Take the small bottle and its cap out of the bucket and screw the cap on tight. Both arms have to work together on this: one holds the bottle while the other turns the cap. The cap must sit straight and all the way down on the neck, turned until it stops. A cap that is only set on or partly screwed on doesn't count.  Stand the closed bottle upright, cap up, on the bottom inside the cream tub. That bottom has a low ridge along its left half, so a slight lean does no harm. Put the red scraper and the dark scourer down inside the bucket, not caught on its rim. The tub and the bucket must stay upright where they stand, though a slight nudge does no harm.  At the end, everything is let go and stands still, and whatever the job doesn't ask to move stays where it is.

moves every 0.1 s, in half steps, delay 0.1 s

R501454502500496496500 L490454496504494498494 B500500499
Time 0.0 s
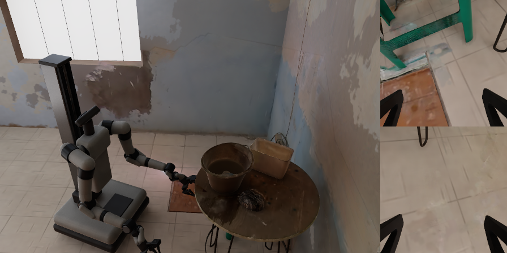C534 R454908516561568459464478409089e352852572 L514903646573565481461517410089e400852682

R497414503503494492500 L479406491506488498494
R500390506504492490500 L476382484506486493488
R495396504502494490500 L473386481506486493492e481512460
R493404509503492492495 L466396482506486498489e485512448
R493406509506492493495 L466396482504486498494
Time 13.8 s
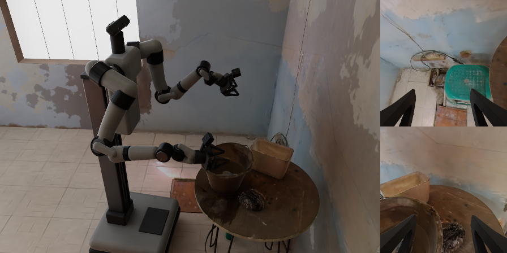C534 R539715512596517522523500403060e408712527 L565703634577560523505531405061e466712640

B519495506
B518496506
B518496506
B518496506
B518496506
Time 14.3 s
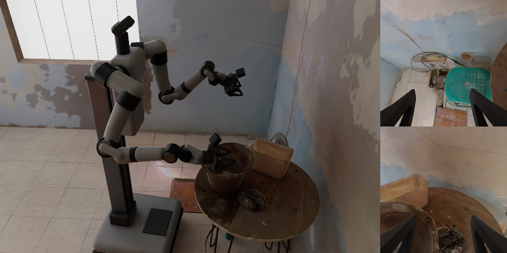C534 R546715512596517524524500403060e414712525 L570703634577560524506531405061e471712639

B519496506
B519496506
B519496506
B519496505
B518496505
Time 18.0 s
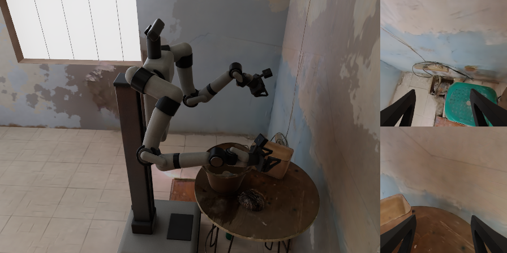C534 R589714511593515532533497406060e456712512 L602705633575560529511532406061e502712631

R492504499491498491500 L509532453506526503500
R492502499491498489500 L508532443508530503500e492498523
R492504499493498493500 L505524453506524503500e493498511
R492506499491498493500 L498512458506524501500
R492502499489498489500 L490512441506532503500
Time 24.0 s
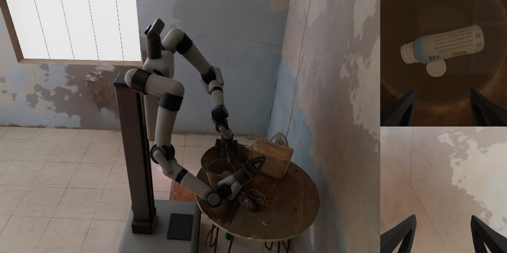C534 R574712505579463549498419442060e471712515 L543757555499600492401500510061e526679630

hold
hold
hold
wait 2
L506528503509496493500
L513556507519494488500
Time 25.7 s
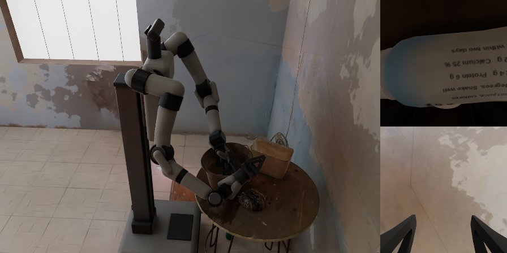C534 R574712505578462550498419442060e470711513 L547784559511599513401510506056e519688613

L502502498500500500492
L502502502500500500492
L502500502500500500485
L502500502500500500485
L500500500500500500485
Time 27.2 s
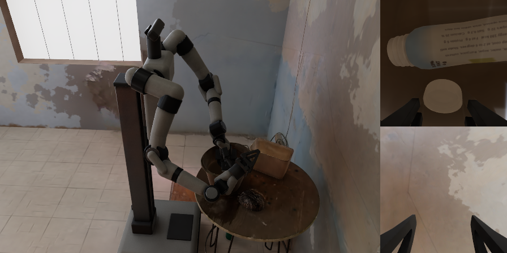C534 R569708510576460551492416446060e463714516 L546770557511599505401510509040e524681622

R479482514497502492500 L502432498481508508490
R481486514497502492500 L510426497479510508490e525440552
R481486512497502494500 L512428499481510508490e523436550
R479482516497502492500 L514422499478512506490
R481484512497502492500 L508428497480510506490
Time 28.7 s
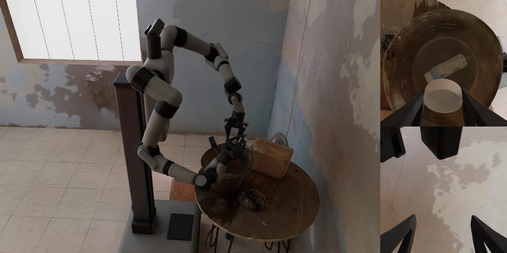C534 R555697523569451553475415454060e453720529 L548720547477587456409497542040e530655647

R477482514497502490500 L510424477483516510490
R477482516495500490500 L510424477483518510490
R479484516495500492500 L514426479485516508490
R479484514497502492500 L510424475483516508490
R479486514497502492500 L508428477485516508490
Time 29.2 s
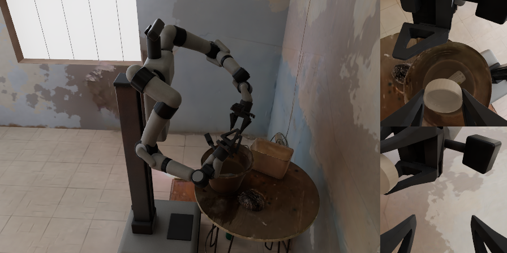C534 R551694526567448554469415457060e451721533 L550705542464578449416497555040e530652647

R485490510 L502450482490512505490
R487490507 L503460486492510505490
R488490505498500496500 L503458486490510505490
R490492505 L505458485490508503490
R490492505500500496500 L499466488492506505490
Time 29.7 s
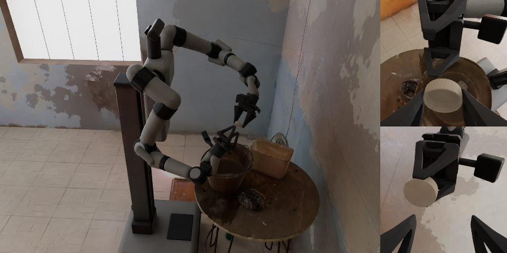C534 R548692529565447554466416458060e449722537 L552694538455571446422499562040e531651645

R490492505 L499470490494506503490
R492496503498500496500 L501474492496506502490
R494494503 L499478492496504502490
R494494503 L501476492496504502490e503506494
R494492503 L499476492494504503490
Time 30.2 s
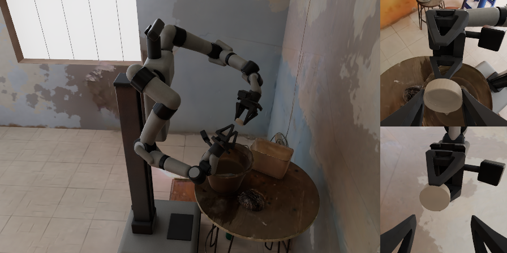C534 R546691530564446554464416459060e449722538 L552689536451568445425499566040e532652643

R494494501 L499480492496504502490
R496496500 L500488496
R496498500 L500488496
R498496498 L500492498
R498496498 L500492500
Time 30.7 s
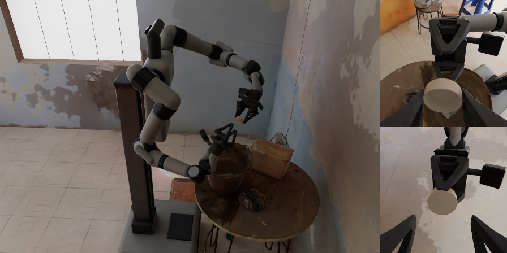C534 R546691531564446555464416459060e448722539 L552687535449566444426499567040e532653642

L500492498
R498496498 L500492498
L500492500
L500494500
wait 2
R515488513
R529476525
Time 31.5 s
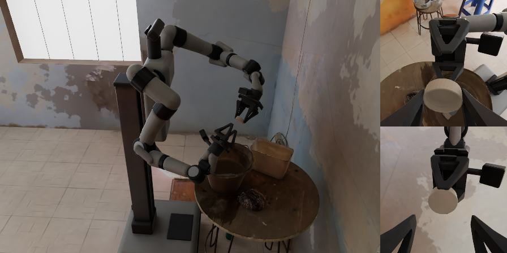C534 R546690531564446555464416460060e449722539 L552686535449565444426499567040e532653642

R533472531
R529474525
R524478520
R524482518
R515490511498500498495
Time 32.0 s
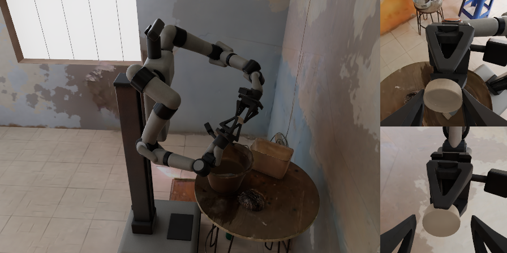C534 R551685536564445554464417459060e451723540 L552686535449565444426499567040e532653642

R509496505498500498495
R504498504500500500495
R504498502500500500495
R502498504500498500495
R502498502500498500495
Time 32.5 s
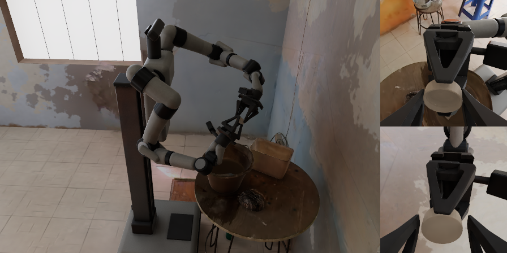C534 R553684537564445554463416459051e453723541 L552686535449565444426499567040e532653642

R502498502500500498495
R500498502498500500495
R500498500500500500495
R500500500500500500495
R500500500500500500495
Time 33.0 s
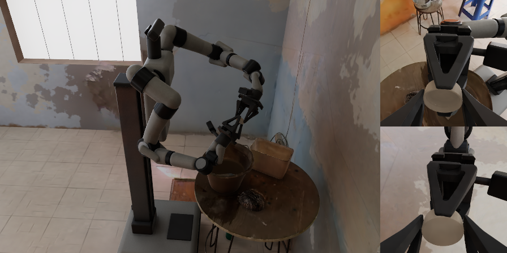C534 R553684538564446555463416460043e453723541 L552686535449566444426500567040e532653642

R500498500500500500495
R500498500500500500495
R500498500500500500495
R500498500500500500495
R500498500500500500507
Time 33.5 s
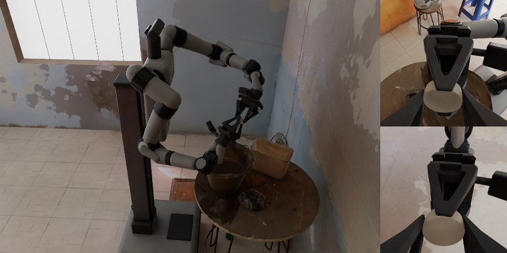C534 R553684538564446555463416460040e453723541 L552686535449566444426500567040e532653642

hold
hold
hold
L500500500500500500519
L500500500500500500519
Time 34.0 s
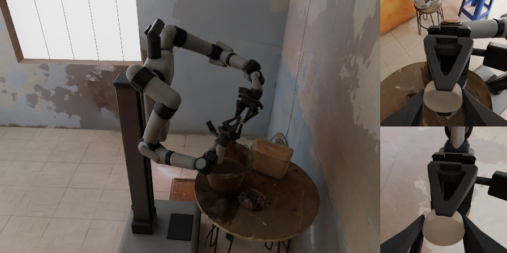C534 R553684538564446555463416460040e453723541 L552686535449566444426500567042e532653642

L500500500500500500514
hold
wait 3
R488514481500500502500 L508502517503508494500
R476530462501498506500 L517506532507516487500
R501530448499496514500 L511530529510524481500
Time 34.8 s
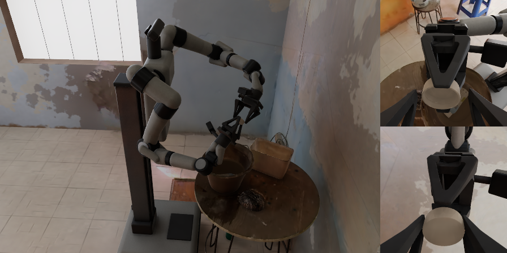C534 R552685536564446555464416460040e453722539 L552686536448568447429501571057e532652642

R529522451498494522500 L500552522514526479500
R550512453494494525500 L487564515516530480500
R552506457494494523500 L487560509514532481500
R552510459496494524500 L489558509512530479505e502484476
R552510457496494524500 L487560511512530479505e502480476
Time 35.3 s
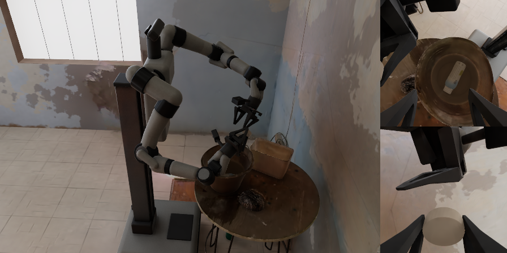C534 R560691523570459559482410459040e453717521 L552701542452582468449503586058e533652639

R552510455496494524500 L493556511512530477505
R554508455496494524500 L495554507512530477500
R552506457496494524500 L489558509514530479500
R552506455496494524500 L489560509514530479500
R550504457496494522500 L491562509512526479500e499488470
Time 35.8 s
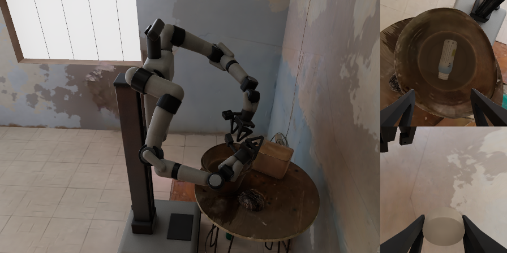C534 R574695512574478564507408460040e462705504 L550719546466594492476499597062e533651633

R546504459496496520500 L493566507510522479500e499490470
R535498468495498515500 L498548504506516483500
R529498471497498512500 L500548500505510485500
R531502471497496514500 L498564500504508483500
R531502471497496514500 L494570501503506486500
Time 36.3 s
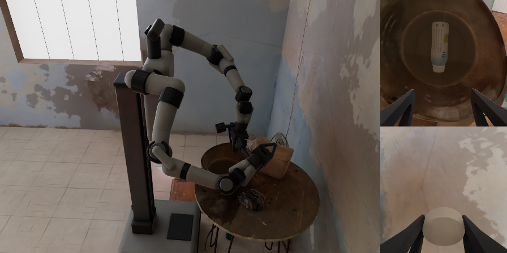C534 R583697504574490566521410462040e471696496 L549732548481598502488496599062e532651628

R522490480499498506500 L494546499501502492500
R519490484498498504500 L500536498501500492500
R515498487499498506500 L502536496501500492500
R515498487499498506500 L496538498499500494500
R513492491500498504500 L496530498499500494500
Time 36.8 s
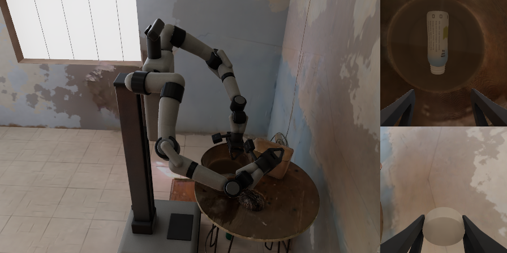C534 R588698499574497567529411465040e479689494 L549744548490599504491495599062e532655625

R511494491500498504500 L498524498
R508496495 L498520496500500498500
R508496495500498502500 L498518498500498496500
R508496497 L498518500
R508496495500498502500 L496516498500500498500
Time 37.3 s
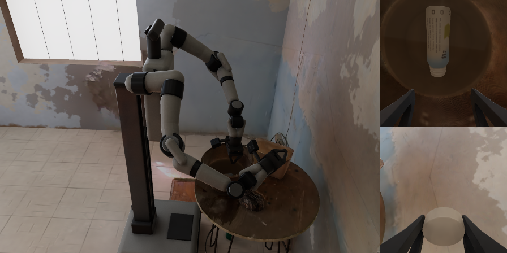C534 R590699497573500568533412465040e483686494 L549749548494600504490495599062e531658624

R508494495 L496516498
R504494498 L498512498
R502494502 L498506500
hold
hold
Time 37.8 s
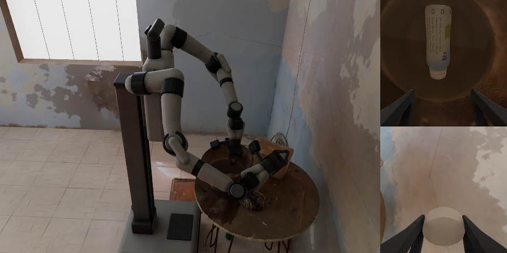C534 R592698496573501569534412465040e486685494 L549752548495600504490495599062e531660623

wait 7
L500528498500502498500
L500558496500504498500
L496576500502506502500
L494550499500506502500
L493546495
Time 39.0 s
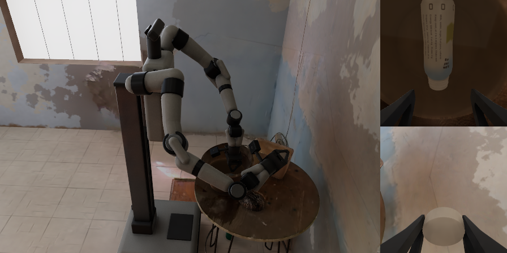C534 R592698496573501569534412465040e486685494 L549763548496600505491495599062e530666620

L500560496
L496564498
L492560501
L493558495
L493544495
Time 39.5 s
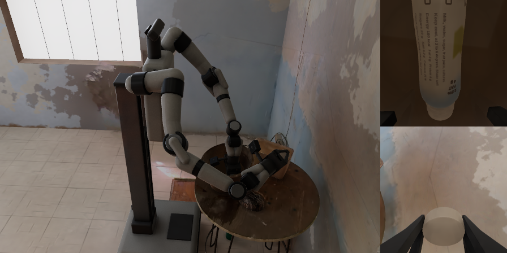C534 R592698496573501569534412465040e486685494 L550778548497600505493495600062e526674614

L491524495
L497504492498502502460
L502498496500502502460
L502498502500502500460
L500498502500500500460
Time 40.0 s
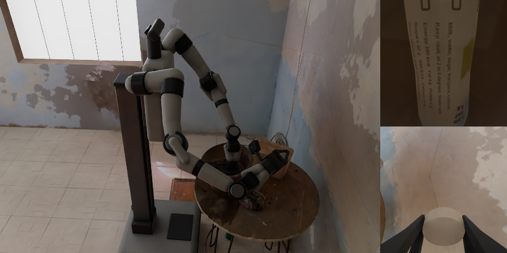C534 R592698496573501569534412465040e486685494 L549783547496600505494495600046e524677610

L500498502500500500460
L502498502500500500460
L502470502
L500442502
L506408501
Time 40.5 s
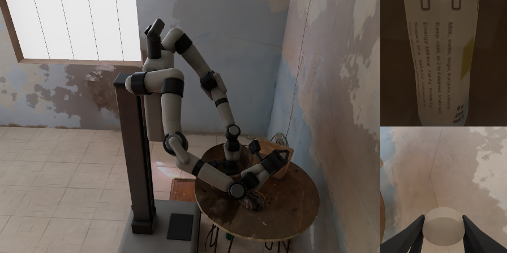C534 R592698496573501569534412465040e486685494 L548780546495600504494496600045e525675612

L511396507
L515390513500492504490
L513390513499486510490
L515392511496478517490
L511398507492474521490e509466551
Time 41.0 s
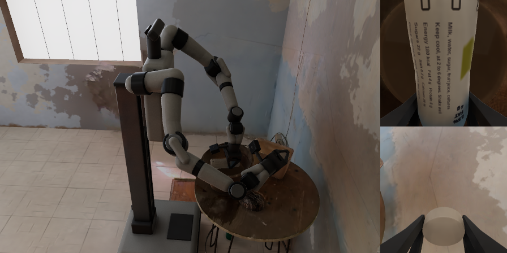C534 R592698496573501569534412465040e486685494 L547754546488599501489498599045e531662622

L509404509492472521490e505472552
L505408512492474523490
L505444508495484513490
L511478507
L501498506
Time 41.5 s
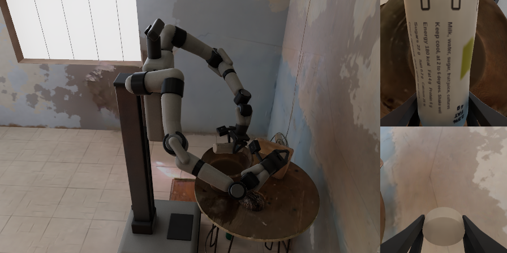C534 R592698496573501569534412465040e486685494 L548734546473596490470501595045e532656632

L498500504
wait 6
L502490504495490511490
L507480505492478521490
L513476509491472527490
L511478511489472527490
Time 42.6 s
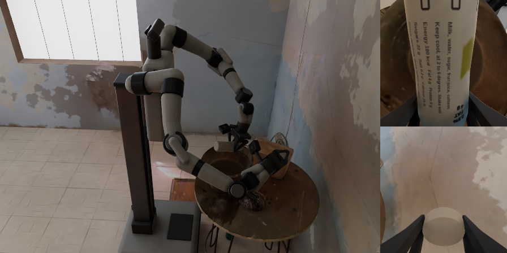C534 R592698496573501569534412465040e486685494 L549731547464592483460501591045e532657635

L509480511489472527490
L513482513491470527490
L511476507489472527490
L509476507488474525490
L511478509488474525490
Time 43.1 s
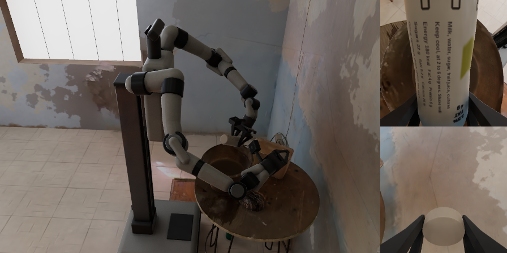C534 R592698496573501569534412465040e486685494 L551727549451581466440498580045e531660641

L513478509489472527490
L519478508489472527490
L523478508489472527490
L533478505489472527490
L541480504491474527490
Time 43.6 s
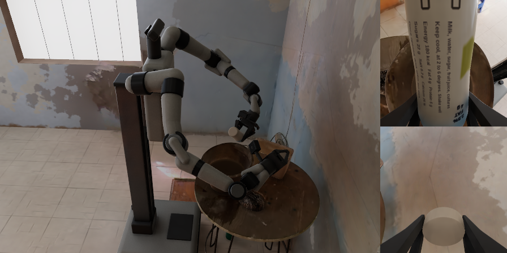C534 R592698496573501569534412465040e485685494 L556720550444562445424488563045e529664647

L547482506491474529490
L547482504491474531490
R494500519494508497500 L544480502491476531490
R488502537487516489500 L544478500489476531490
R478514546483516488500 L546478500489476529490
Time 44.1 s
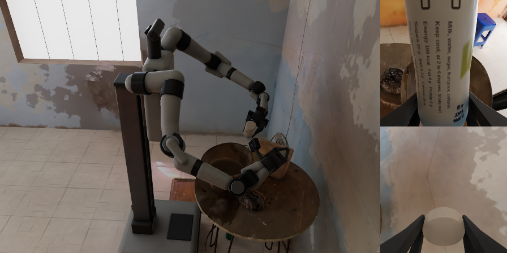C534 R592696500575499566529410466040e481687494 L567716553445545430417472547045e529667646

R478530538485518491500 L546482500491476529490
R478526542487518491500 L542480498489476531490
R480512544487518487500 L540478496489476531490
R482510544487518487500 L534480495489478531490
R482512542487520487500 L531480493489478531490
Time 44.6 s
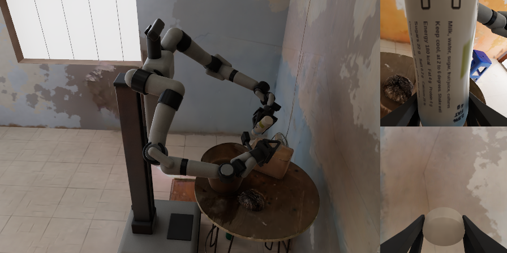C534 R587699513584499554513404477040e464700499 L579711554454523415419451531045e530670643

R484508542487520485500 L525480490487478531490
R484506542487518485500 L523480488487476531490
R484506540487518485500 L521484488489478531490
R482504542487520485500 L519484490489478531490
R482506544487520485500 L521478488487478531490
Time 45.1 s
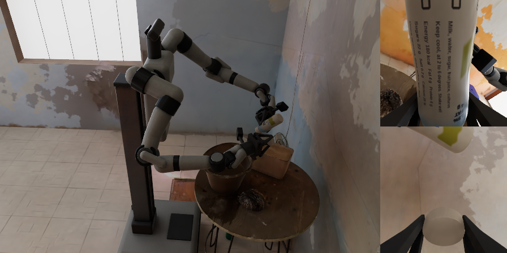C534 R584700522591494541499401488040e456709508 L584707552466505406429433522045e529673642

R482504544487518485500 L519484490489478531490
R484502540487518485500 L519482490489478529490
R482500542487518485500 L519478490487478529490
R482502542487520485500 L521482492489478531490
R482500540486520483500 L519484492489478531490
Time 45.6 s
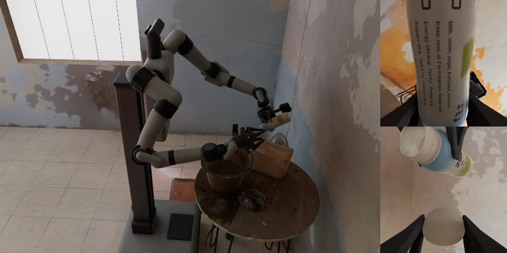C534 R580702535595487529486401502040e449716519 L589703548486489402446418517045e527679643

R488498521491512491500 L512490497492488519490e486530499
R490496517493510491500 L510492499494490517490e486528497
R490496517489514489500 L514490495494486519490
R487496529491510489500 L509488491492486519490
R491498511495508494500 L508492497493492511490
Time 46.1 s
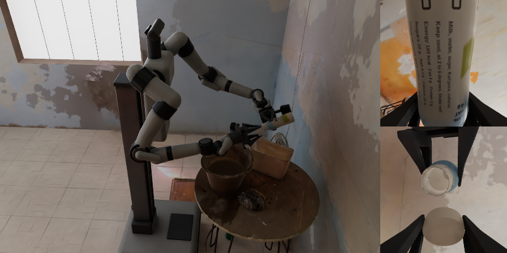C534 R578703543596481520478403512040e446718526 L592701548501482402460410516045e524685643

R492494505495508494500 L508492499495494509490
R493494509495508492500 L510490499495492511490
R491496513495506492500 L510488497495492511490
R493498511495508494500 L508492495495492511490
R493498509495508494500 L510490497495492511490
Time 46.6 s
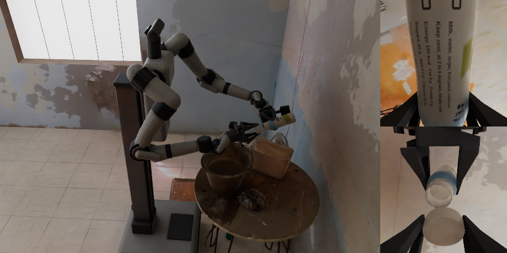C534 R576703546596478516475405517040e445719530 L593700547509480402468407517045e522689643

R493498511495506494500 L510490497495492509490
R494496505495506494500 L510490499497494506490
R496498500 L508492499496496502490
R496500496 L508492501
R498500496 L508494501
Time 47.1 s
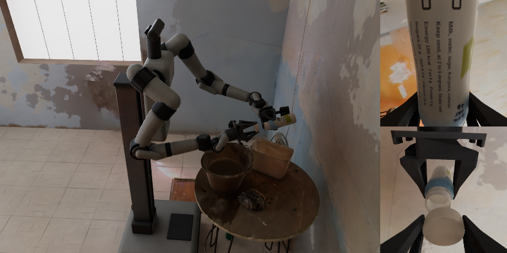C534 R575702549596475513473406520040e445720532 L594699546513479403473405517045e521690643

R498498496 L508494501
R498498496 L508494501
R498498496 L504496502
L502496502
hold
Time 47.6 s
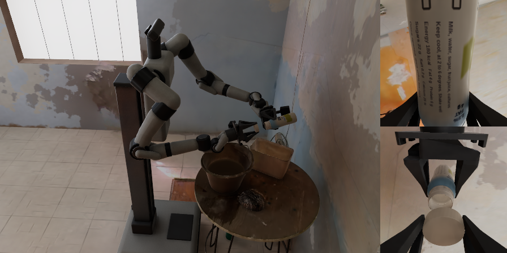C534 R575703548596475513472406520040e445720532 L594698546513478403472406518045e521691643

hold
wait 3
R514498503484502498500
R530498503469506495500
R540494502465508493500
R541488504469506491500
